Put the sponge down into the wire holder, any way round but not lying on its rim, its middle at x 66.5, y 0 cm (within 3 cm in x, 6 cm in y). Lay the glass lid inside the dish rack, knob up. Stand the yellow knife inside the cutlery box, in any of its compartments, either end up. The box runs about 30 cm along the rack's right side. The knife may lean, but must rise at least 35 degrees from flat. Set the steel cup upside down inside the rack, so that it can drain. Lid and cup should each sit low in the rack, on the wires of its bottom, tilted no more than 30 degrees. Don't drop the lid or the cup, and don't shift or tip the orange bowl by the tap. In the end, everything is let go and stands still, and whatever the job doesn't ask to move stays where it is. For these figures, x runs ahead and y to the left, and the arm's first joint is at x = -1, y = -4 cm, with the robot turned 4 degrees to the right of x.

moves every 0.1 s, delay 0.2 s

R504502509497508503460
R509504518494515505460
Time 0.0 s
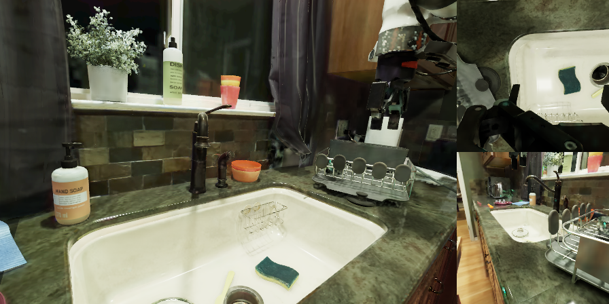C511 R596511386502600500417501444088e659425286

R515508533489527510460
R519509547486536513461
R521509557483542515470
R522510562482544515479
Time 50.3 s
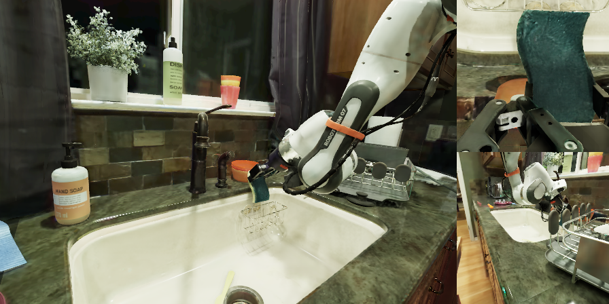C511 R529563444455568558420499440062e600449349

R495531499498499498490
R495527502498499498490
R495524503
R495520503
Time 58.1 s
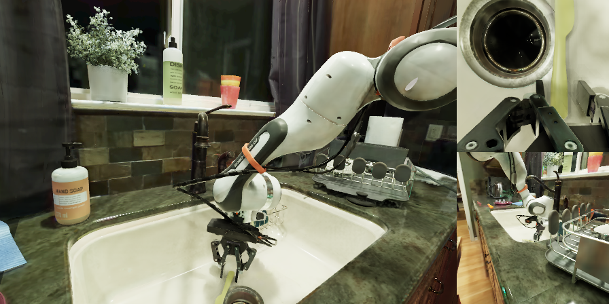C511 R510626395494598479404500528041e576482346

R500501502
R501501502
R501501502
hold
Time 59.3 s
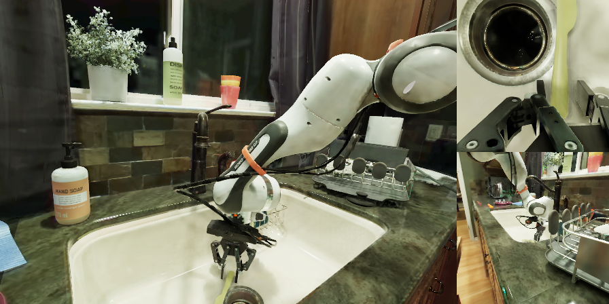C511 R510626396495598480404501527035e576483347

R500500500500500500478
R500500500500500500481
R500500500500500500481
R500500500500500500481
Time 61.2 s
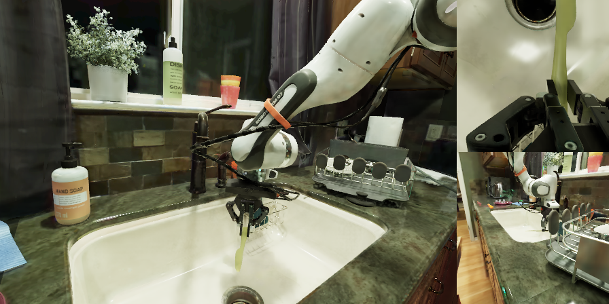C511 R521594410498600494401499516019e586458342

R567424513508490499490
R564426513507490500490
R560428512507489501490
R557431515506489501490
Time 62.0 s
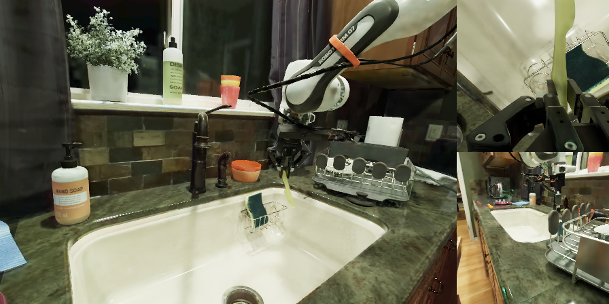C511 R552551430500599515400500499019e612433334

R548446536504489501490
R545448541504489501490
R542449546505489501490
R540451550505489501490
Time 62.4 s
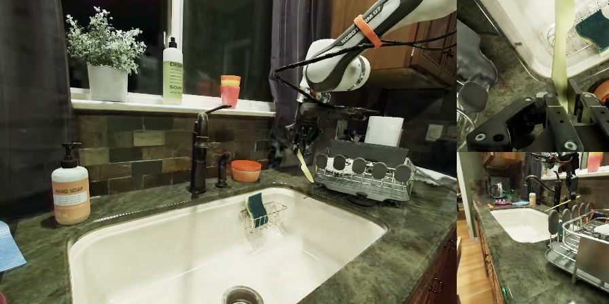C511 R566534444497597523400499490019e623428333

R537452551505489501490
R539454550505489502490
R541456551505489502490
R549462548506488502490
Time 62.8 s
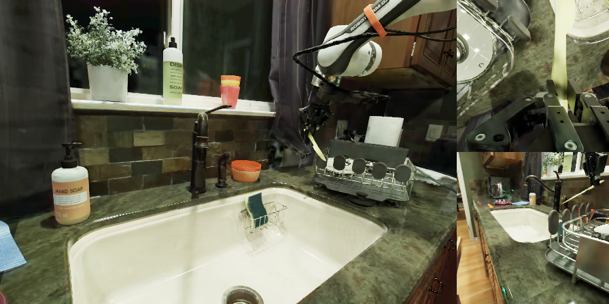C511 R577521460495595530402500483019e627428334

R556468545506488502490
R565476536507487503490
R571482529508487503490
R576489519509487504490
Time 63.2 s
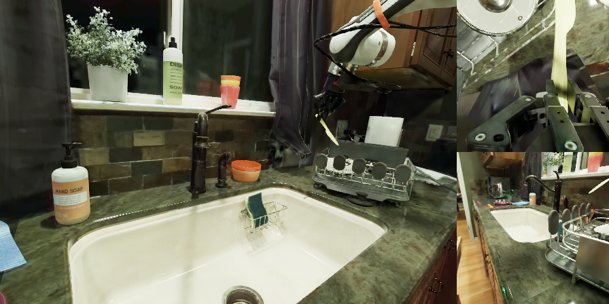C511 R595506477489592538404500472019e631428337

R578493510510487505490
R579497501510487505490
R579500493510487506490
R578501489510487506490
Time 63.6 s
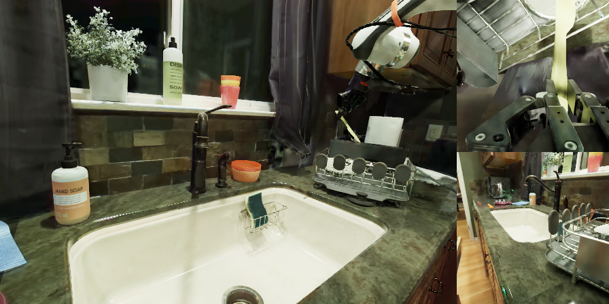C511 R620502485482588544407500462019e636428339

R576501488510487506490
R564501487509489505490
R552500487507490505490
R527499489505492504490
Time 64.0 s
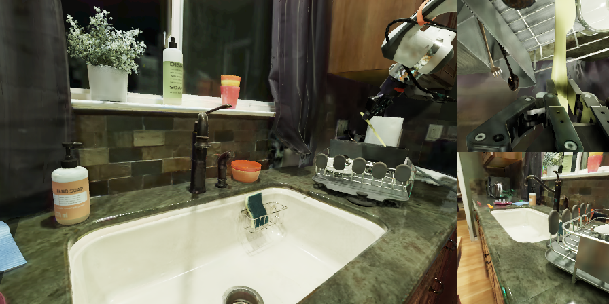C511 R647503486474583550412501453019e642427339

R508499491503494503490
R495499493502495503490
R491499494502496503490
R491499494501496503490
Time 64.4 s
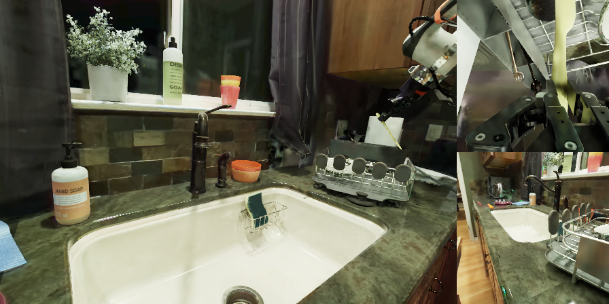C511 R659503485471580552414501450019e645427339

R493499494501497503490
R495499494501498502490
R497499494
R498499494
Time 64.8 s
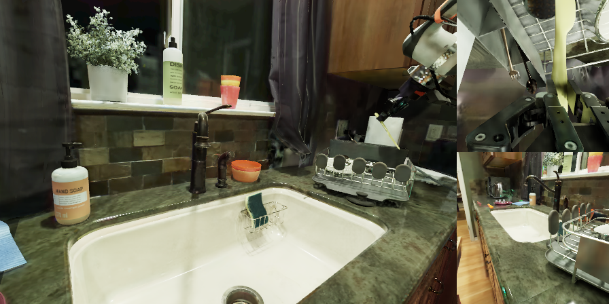C511 R657503484469580552415501447019e645427339

R499499495
R500498497
hold
hold
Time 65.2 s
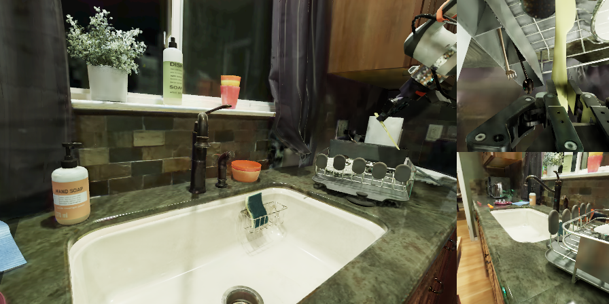C511 R657503483467579552416500446019e645427338

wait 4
R501501502
R501501502
R501501502
R501501502
R510497512505500499490
R519494522509499499490
R528491532514499498490
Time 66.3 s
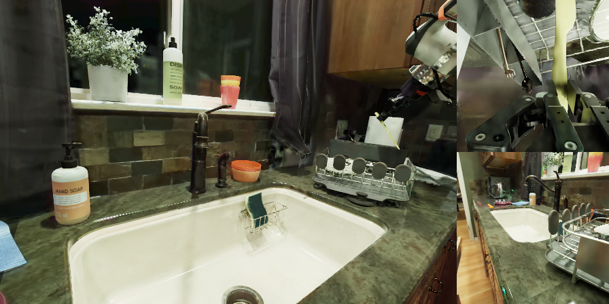C511 R657502483467579552416500446019e645427338

R535490539516499498490
R535491540516500497490
R535493544516500497490
R534496546517499497490
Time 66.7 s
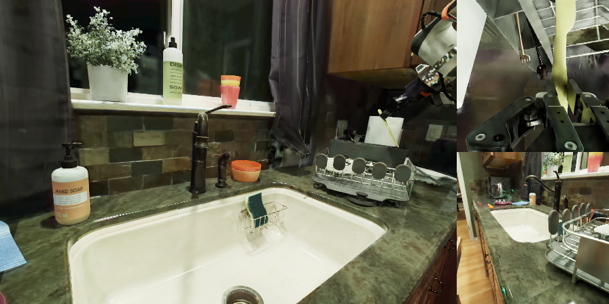C511 R663499489466571562416507446019e646428340

R530498542515499497490
R523515533510500497490
R515531524505500497490
R508542517503500498490
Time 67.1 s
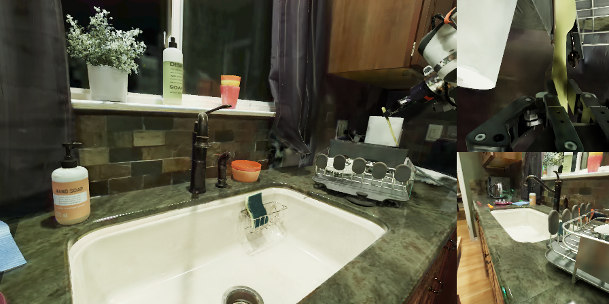C511 R672497498466561572417516447019e646431347

R505547514
R505534511
R505531508
R505527507
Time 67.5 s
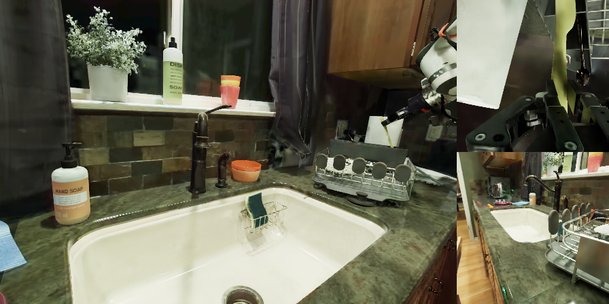C511 R673509501466559574417519447019e646435353

R505525506
R505522505
R505520504
R504518504
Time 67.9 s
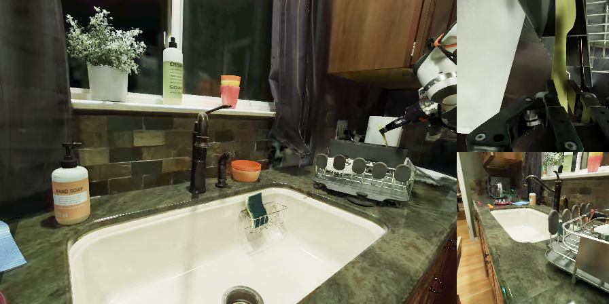C511 R674516502467559574417519447019e646437356

R504516504
R504515503
R504514503
R504513503
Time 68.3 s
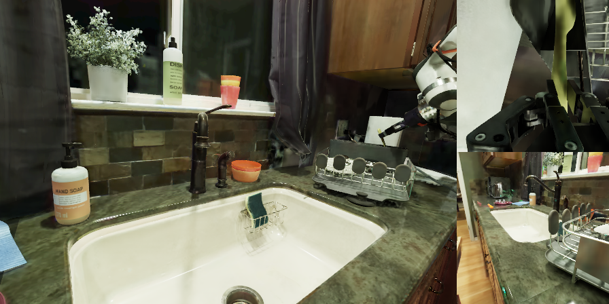C511 R674521502467559574418520447019e646438358

R504513503
R504512503
R504509503
R504507503
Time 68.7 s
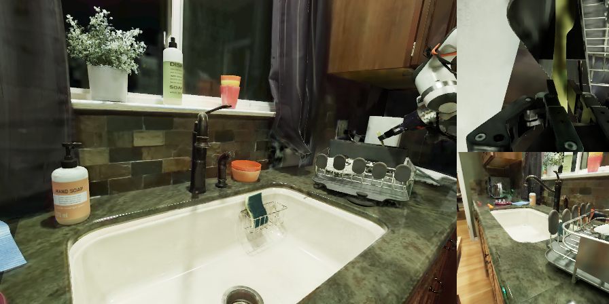C511 R674524502467559574418520447019e647439359

R504505503
R504504503
R503503502
R502502502
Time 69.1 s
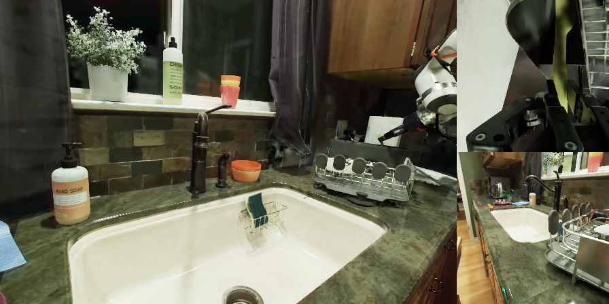C511 R674525502467559574417520447019e647440360

R501502502
R501502502
R501502501
R501502501
